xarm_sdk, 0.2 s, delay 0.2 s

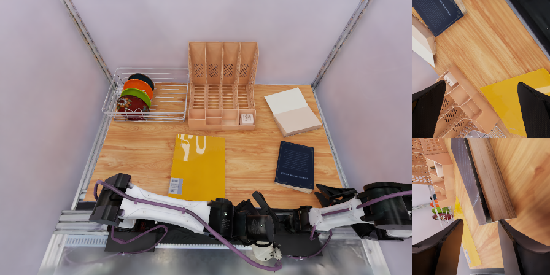R 124 -428 59, 90 20 -39, -36 -17 -92, 43. L 38 -126 175, 31 -55 -77, -44 64 -63, 82. Camera -108 14 855, 51 2 -86, 1 -100 -1
right.set_servo_cartesian([123.8, -427.8, 59.4, -112.9, -4.7, -75.5])
right.set_gripper_position(438)
left.set_servo_cartesian([37.8, -126.0, 175.4, -140.8, -2.4, -147.7])
left.set_gripper_position(831)

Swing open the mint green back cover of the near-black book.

right.set_servo_cartesian([127.0, -428.0, 60.3, -112.0, -4.9, -75.2])
right.set_gripper_position(436)
left.set_servo_cartesian([13.1, -56.8, 163.6, -137.5, 2.3, -133.4])
left.set_gripper_position(838)
